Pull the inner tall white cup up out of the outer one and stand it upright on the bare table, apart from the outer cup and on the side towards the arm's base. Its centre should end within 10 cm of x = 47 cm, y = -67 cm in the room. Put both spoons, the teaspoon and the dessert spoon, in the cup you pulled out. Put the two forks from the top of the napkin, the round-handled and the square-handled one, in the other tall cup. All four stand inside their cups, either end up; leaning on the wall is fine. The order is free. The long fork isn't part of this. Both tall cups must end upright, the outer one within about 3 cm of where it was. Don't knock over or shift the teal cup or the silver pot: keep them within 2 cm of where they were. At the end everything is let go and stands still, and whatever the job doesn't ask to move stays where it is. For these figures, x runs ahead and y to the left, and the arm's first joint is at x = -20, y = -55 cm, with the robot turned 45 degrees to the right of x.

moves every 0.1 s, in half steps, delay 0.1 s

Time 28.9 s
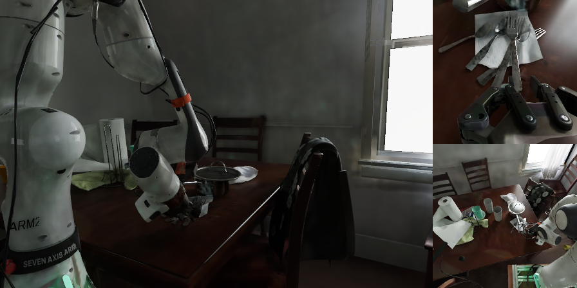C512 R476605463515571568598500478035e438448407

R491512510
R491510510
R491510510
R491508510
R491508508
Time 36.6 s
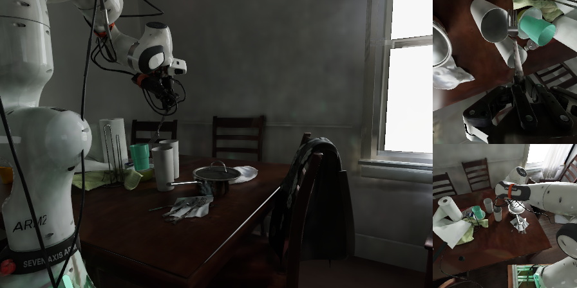C512 R451523551494582557418463545018e423444405

R462434616519468454490
R467442594517476466490
R468448591517478468490
R475448584517478468490
R475446582519480468490
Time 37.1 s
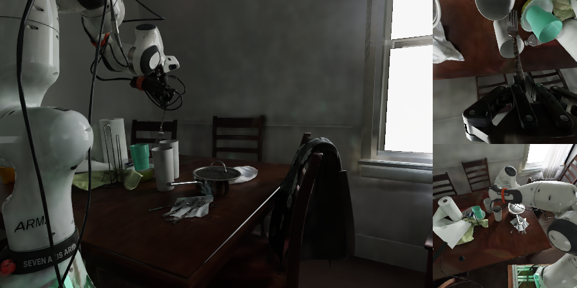C512 R447521564502580560406481529018e424447413

R476448568516484476490
R478450562516486478490
R480450556515486480490
R480450555517488480490
R481450553516488482490
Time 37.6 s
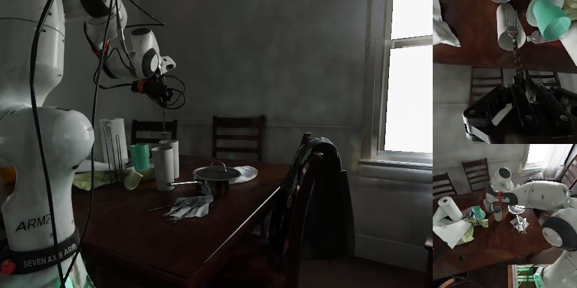C512 R446522571506578562403490521018e425450418

R479450550516488482490
R480450548514488482490
R478448548514490483490
R479448544515490486490
R479446539514492488490
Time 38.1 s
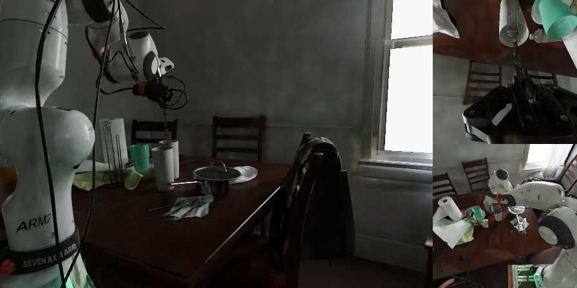C512 R445523574508576564401497516018e425451420

R483446534514494490490
R484444530513496492490
R482444528513496494490
R482444528513496494490
R481444525513496494490
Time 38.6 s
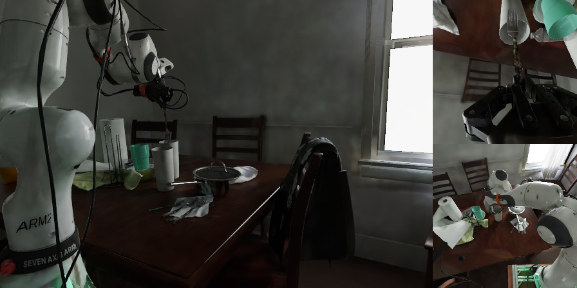C512 R445522576509575565401499514018e425452421

R482454522510498495490
R489470513507500498490
R496486505
R500496500
R503502497
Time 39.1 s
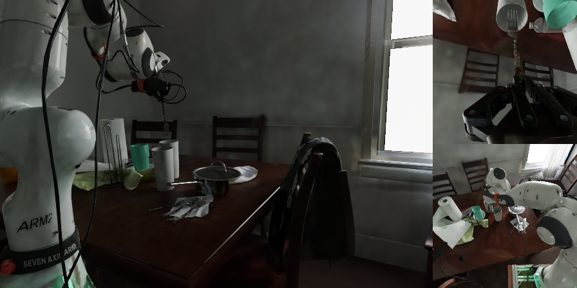C512 R442516579509572569401501512018e424452422

R501502496
hold
R499502497
R499502497
R499502497
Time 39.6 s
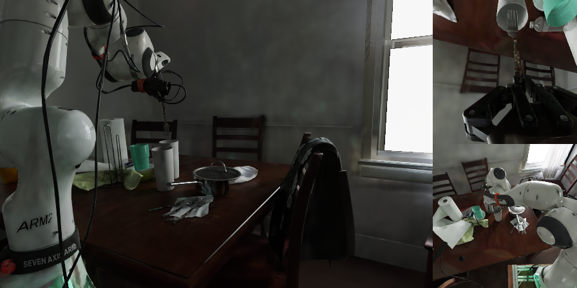C512 R443516579509572569401500514018e424453422

R499502497
R499502497
R499502497
R499502497
R499502497
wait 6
R500504519
R502510540499500502490
R504524560
R505534575497500503490
R506560567
R507580555
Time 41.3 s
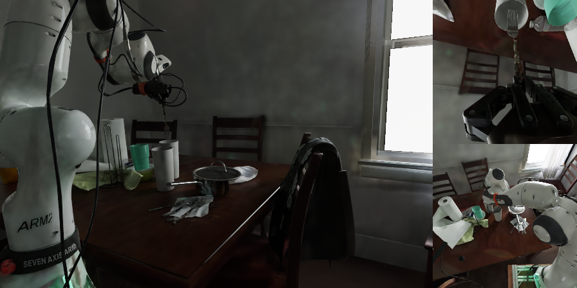C512 R443521584509572568401499513018e425456426

R506564540
R507566530
R507568523
R506576519
R508588515
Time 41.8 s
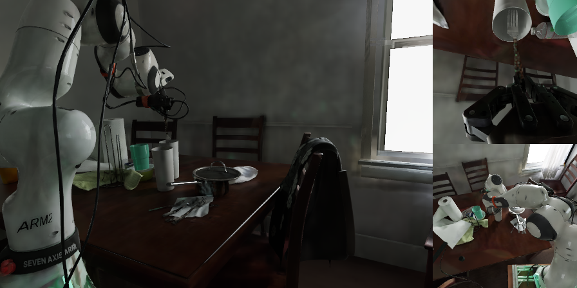C512 R443535588508574567401499513018e426462434

R507596511
R508592509
R508568507
R508556507
R507544504
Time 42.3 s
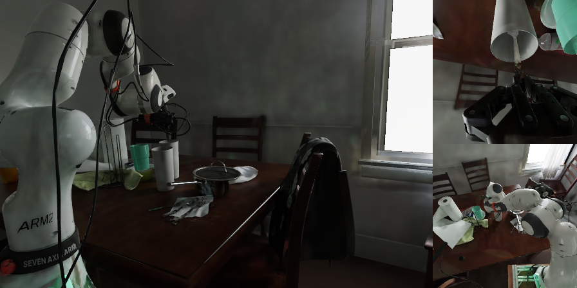C512 R443551588508574567401498513018e427468439

R507540504
R507536504
R507532504
R507526504
R507524504
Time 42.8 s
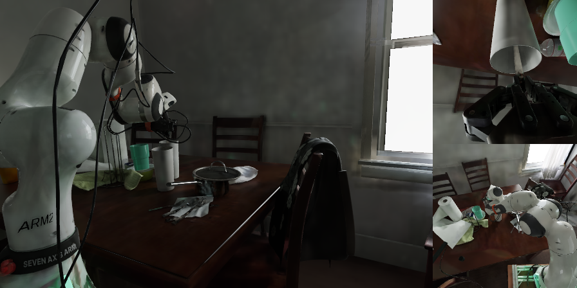C512 R443558588508573567401498513018e427470441

R508522502
R508520502
R510520503
R510514503
R507510504
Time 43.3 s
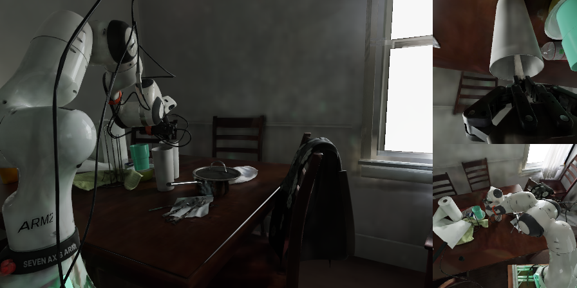C512 R443561588508573567401498513018e427472442

R507506504
R507502504
R507502504
R507502504
R507502504
R505502504
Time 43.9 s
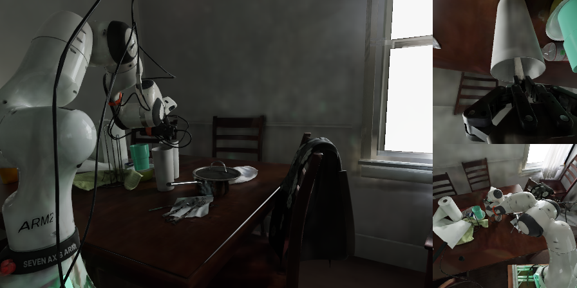C512 R444562588508573567401499513018e427472443

R503500505
R501500504
R501498504
R501498504
R501498504
R501500504
hold
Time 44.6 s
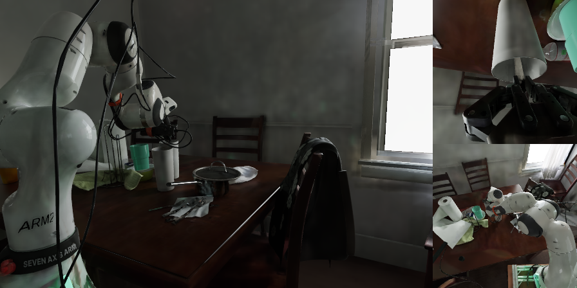C512 R444562589508573568401499513018e427473443

hold
hold
hold
hold
hold
R501500498500500500514
